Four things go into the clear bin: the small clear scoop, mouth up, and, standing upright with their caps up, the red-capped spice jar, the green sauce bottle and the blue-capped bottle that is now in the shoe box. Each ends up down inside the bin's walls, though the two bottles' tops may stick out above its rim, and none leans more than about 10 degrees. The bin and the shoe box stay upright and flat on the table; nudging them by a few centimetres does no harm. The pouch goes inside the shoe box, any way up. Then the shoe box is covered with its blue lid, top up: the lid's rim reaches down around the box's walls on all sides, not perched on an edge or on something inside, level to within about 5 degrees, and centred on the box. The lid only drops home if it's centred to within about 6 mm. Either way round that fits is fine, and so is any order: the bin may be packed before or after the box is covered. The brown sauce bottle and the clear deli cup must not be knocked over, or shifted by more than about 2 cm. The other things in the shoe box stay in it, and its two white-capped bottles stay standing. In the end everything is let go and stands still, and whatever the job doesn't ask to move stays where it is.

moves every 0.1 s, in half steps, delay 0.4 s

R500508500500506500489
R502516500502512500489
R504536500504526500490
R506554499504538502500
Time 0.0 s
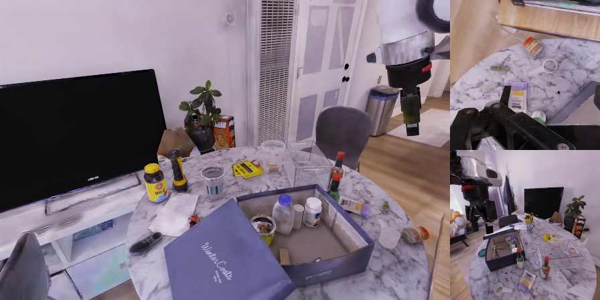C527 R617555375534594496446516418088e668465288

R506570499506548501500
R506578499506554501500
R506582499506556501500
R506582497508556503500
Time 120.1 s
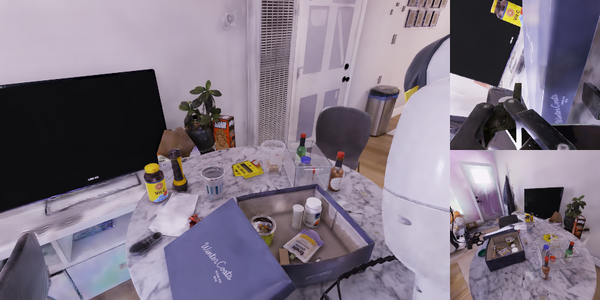C527 R504630315437519575539591510063e577508304

R504498496502500498469
R506500497502500498470
R506500497502500498471
R506500497500500498471
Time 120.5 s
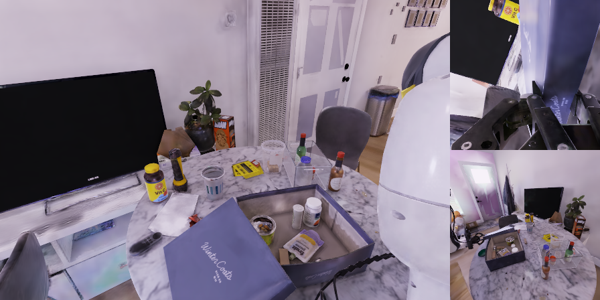C527 R503630316436520575539591509031e577508305

R506500497
R506500499
R506500499
R506500499
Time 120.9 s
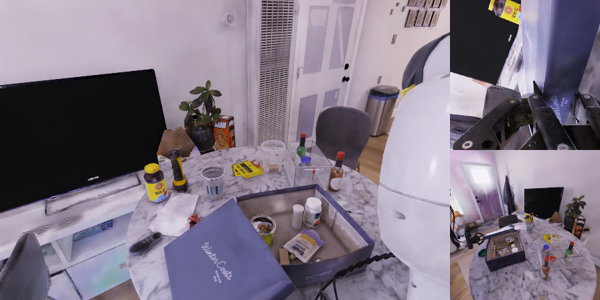C527 R503630316436520575540591510029e577507305

R504500502
R504500502
hold
hold
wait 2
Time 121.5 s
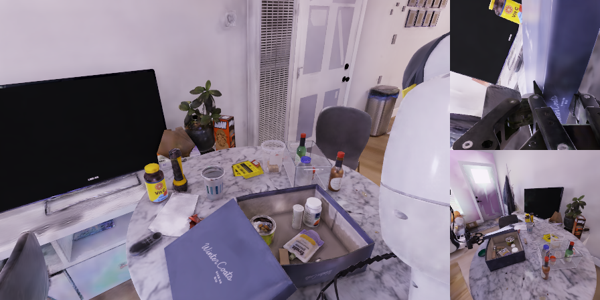C527 R503630315436520574540591510029e577507305

R500488502
R500474502
R500436504500502502490
R501398506502502504490
R507366523501516508490
R512342537501526510490
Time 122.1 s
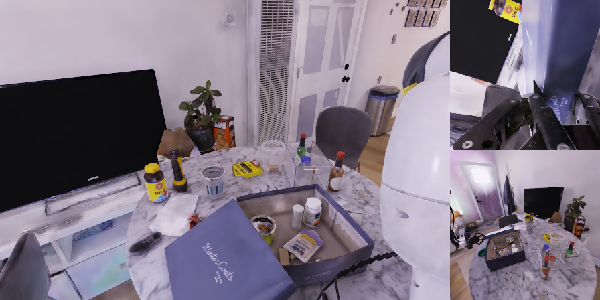C527 R504630315436520574540591510029e577506305

R516346551500536514490
R518358558498542516490
R523374562498546516490
R523384564500548516490
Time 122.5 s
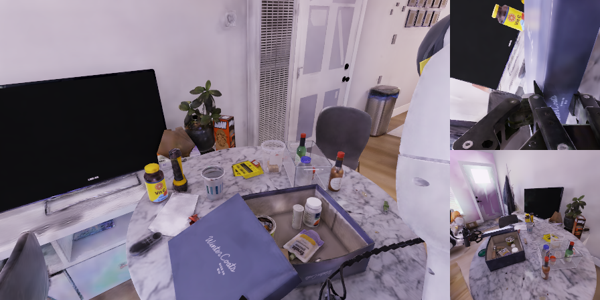C527 R505620316441521577540591506029e581499306

R521392564500550518490
R519398562500552518490
R517408561500552518490
R519414560500554518490
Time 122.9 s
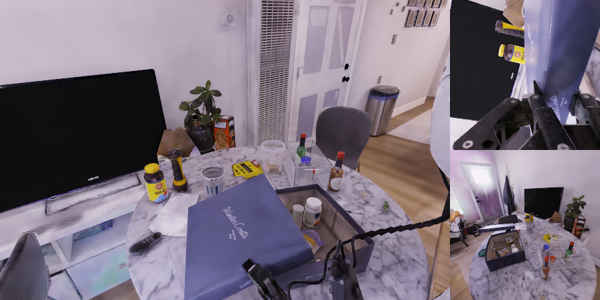C527 R510602324458522588535593493029e590488308

R519420560500554516490
R521426560500554518490
R521432560500556518490
R521438560500556518490
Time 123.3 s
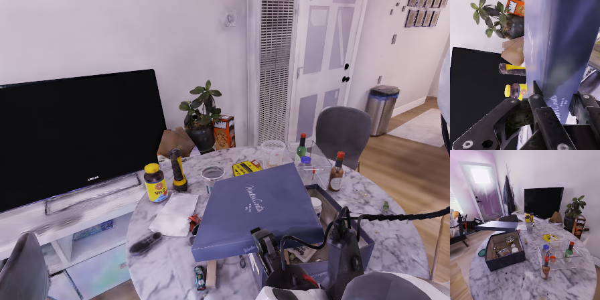C527 R515590333481524595525595481029e594483309

R523444560500556518490
R523448562500558518490
R525454562502558518490
R525458560502558518490
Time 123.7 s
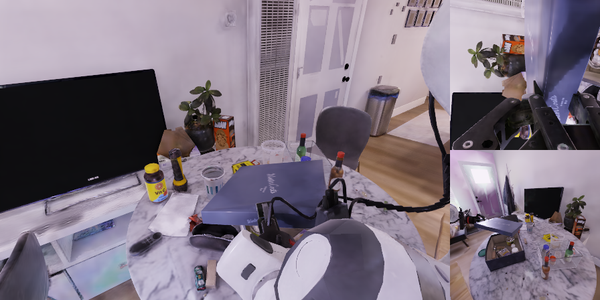C527 R519582341505527596513595472029e595482311

R524466558502558518490
R524472558502558516490
R524478558502560516490
R524482556502560514490
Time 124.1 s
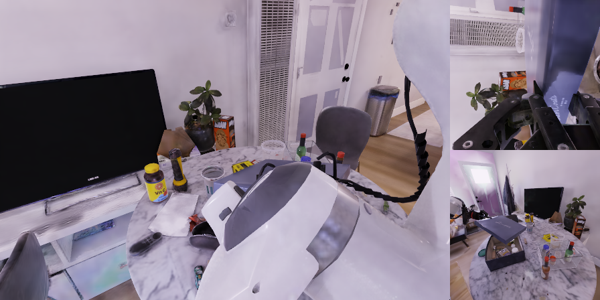C527 R524576350528533590498594466029e595482315

R524486556502560514490
R524490554501560512490
R514492537505546508490
R511504531505538506490
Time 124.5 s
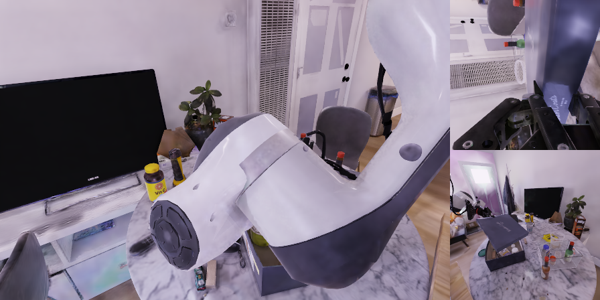C527 R528573358548540579481592465029e595483319

R508512521506534503490
R510516519506532501490
R510514519506530499490
R508508517506524499490
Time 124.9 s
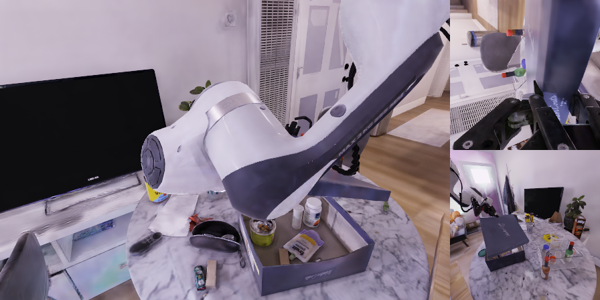C527 R532572366562546563467589468029e594486323

R505506511508518497490
R505506508508514497490
R504508504510512497490
R504510504510512497490
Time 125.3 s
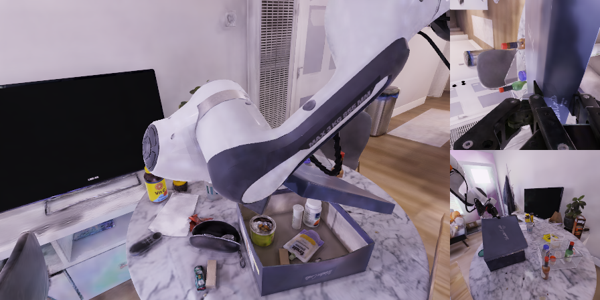C527 R533575369568549555460587471029e592488326

R505510506510510497490
R503504506508510495490
R501500506508508497490
R501496506508508497490
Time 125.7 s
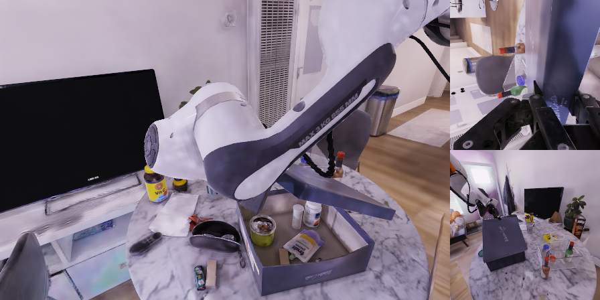C527 R534578370569550552459587472029e591490327

R501494506508508497490
R501494506508508497490
R502494504508506495490
R502496500506504495490
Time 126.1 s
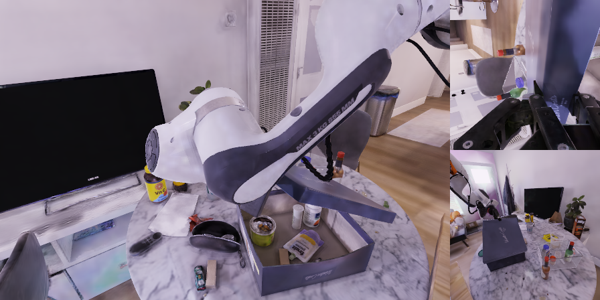C527 R534579370570550552459587472029e590491328

hold
R498498496
hold
hold
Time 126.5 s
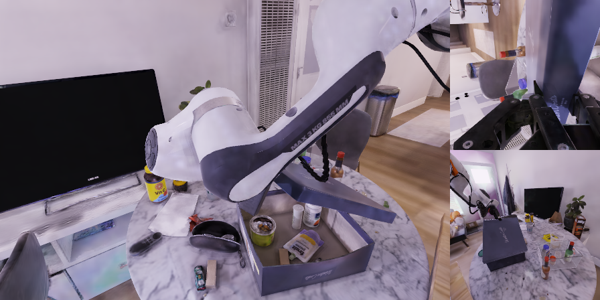C527 R534579371571549551458587475029e590491328

R502498504
R502498504
R502498504
hold
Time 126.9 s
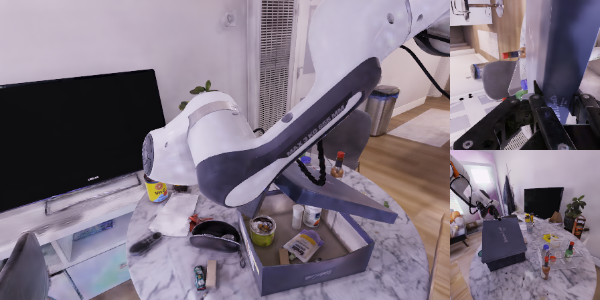C527 R534579370572547551459588477028e588493327

hold
R502502498498496504490
R503506492497494510490
R503520492497494508490
R505532491499494508490
R507542493499496506490
R506548495499498506490
R502540498498502504490
R498532498498506504490
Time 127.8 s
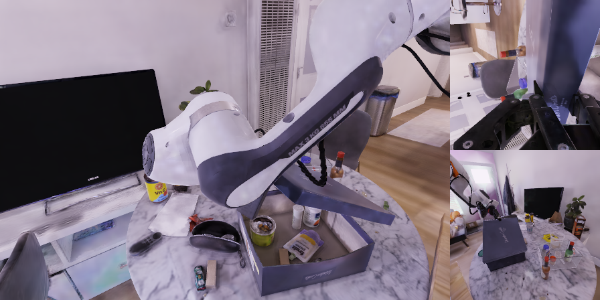C527 R534580370571548551458588476028e588493327

R496524498498508504490
R492520499499512506490
R488516497496514504490
R487512495496514504490
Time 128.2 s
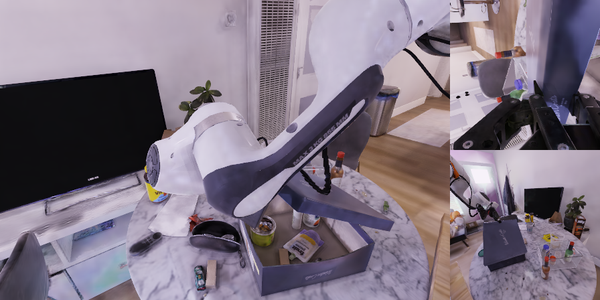C527 R534584369571548552458588476028e588493327

R487514493500514502490
R489518491502514502490
R487524489508514503490
R485530488512514503490
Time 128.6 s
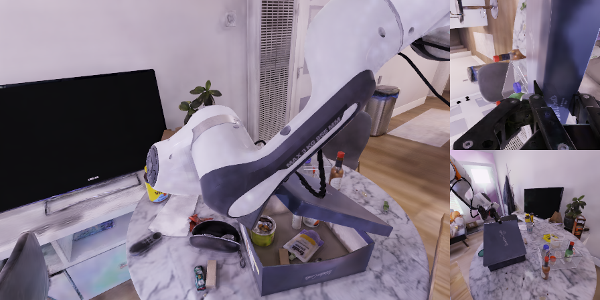C527 R534586369572549549456587478028e587495328

R482532484514514502490
R482534484514512502490
R474538483512510501490
R468542485508508501490
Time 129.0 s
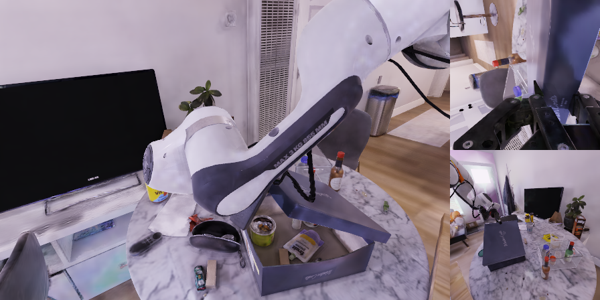C527 R533587369574549547454587482028e585498329

R460546486506506501490
R454552487
R449560489
R445564492501500506490
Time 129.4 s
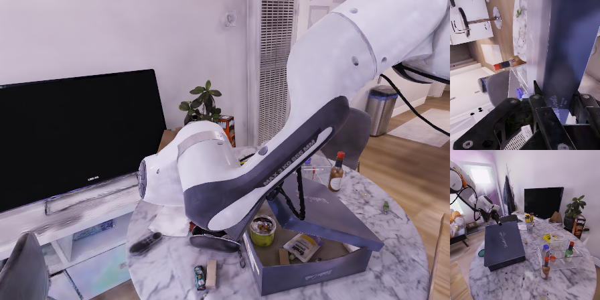C527 R531592368575546547452587491028e581504327

R445566494501498508490
R441570494499496510490
R443568494497494512523
R443564496497490512523
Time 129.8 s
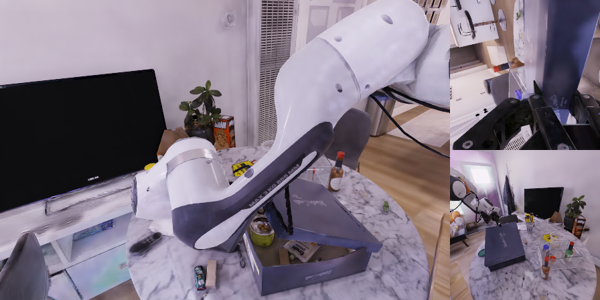C527 R528596366578543546455589493029e577511326

R445560498496490517522
R454550501496490519516
R462536502496494519508
R464528502496496519500
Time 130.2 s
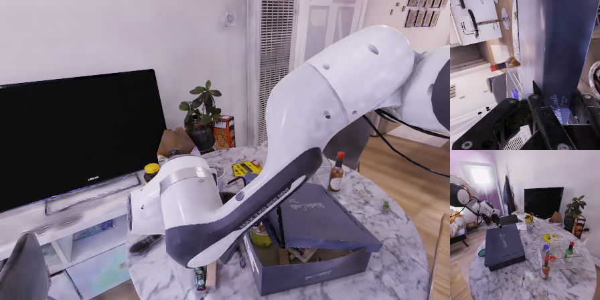C527 R525602365578541547456590494033e574518324

R464520500498498516500
R464516498498498516500
R461516496496500519524
R461518492496500519524
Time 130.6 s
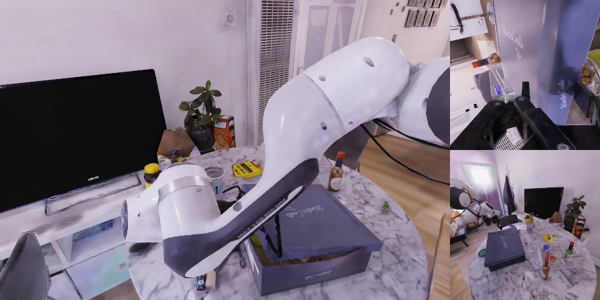C527 R519608365573548549450586490052e573521323

R469518491496500515522
R481524494494500519513
R489532495492500523505
R498534496493500527500
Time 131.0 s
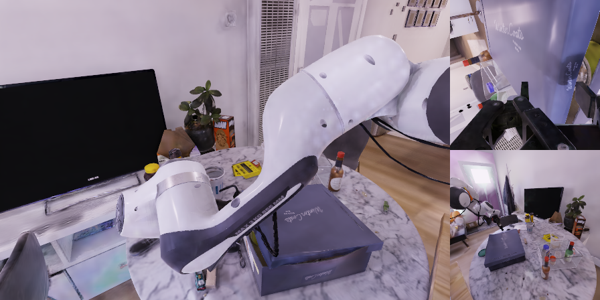C527 R516608365570552550446583490054e573521323

R510526497492502523500
R518518496490502523500
R521516494490500523500
R519510490492500519500
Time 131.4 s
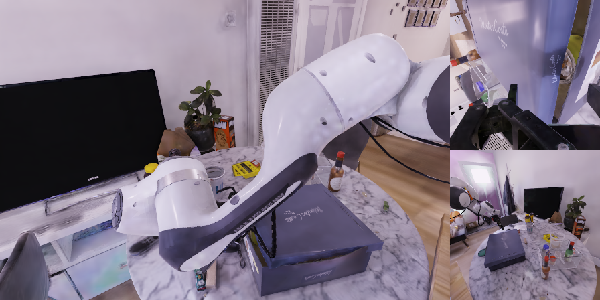C527 R511611365565558550439578489076e573520324

R521506488493500513500
R519502486495500509500
R514504484495500507500
R511504487495500507500
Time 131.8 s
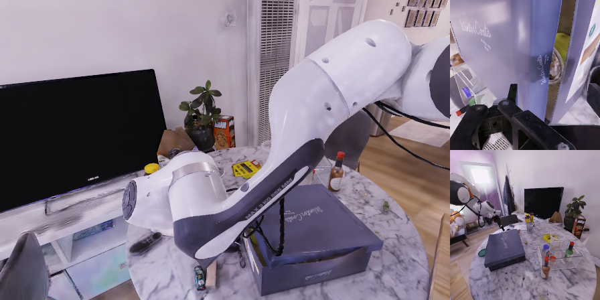C527 R511614366559565548431571487076e576515327

R509506487494500505500
R509504491
R510504495
R508504497
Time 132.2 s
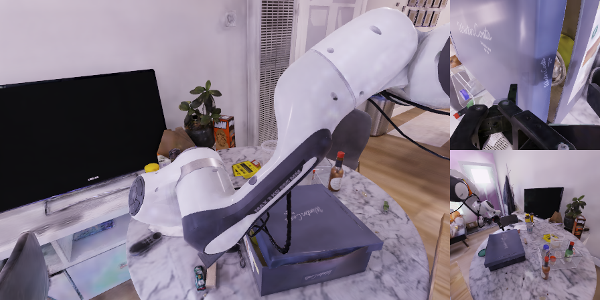C527 R512614366557567548429570487076e578511328

R504504498
hold
hold
hold
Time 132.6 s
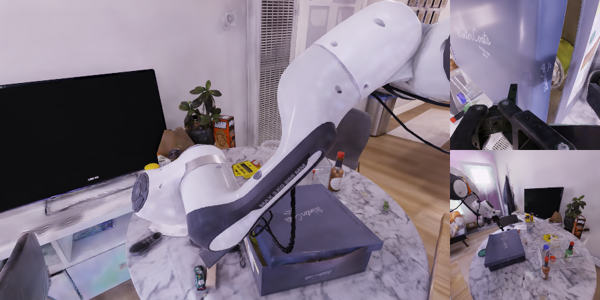C527 R513615365556569547428568486076e579509329

hold
hold
hold
hold
